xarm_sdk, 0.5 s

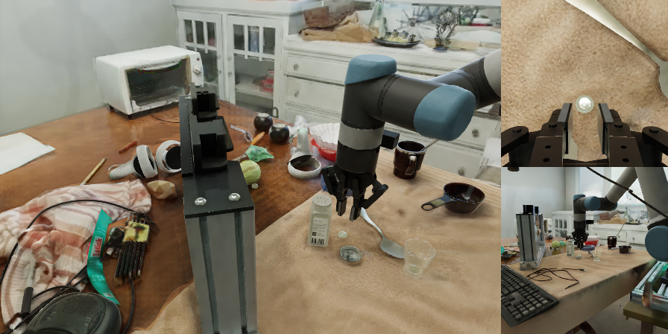R 585 70 68, 0 0 -100, -100 -9 0, 20. Camera 316 595 498, 63 -59 -51, -69 -72 -2
arm.set_servo_cartesian([585.4, 70.1, 67.6, 179.8, 0.2, -85.0])
arm.set_gripper_position(201)

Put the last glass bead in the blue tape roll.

arm.set_servo_cartesian([585.4, 70.5, 40.1, 180.1, 0.1, -84.9])
arm.set_gripper_position(276)
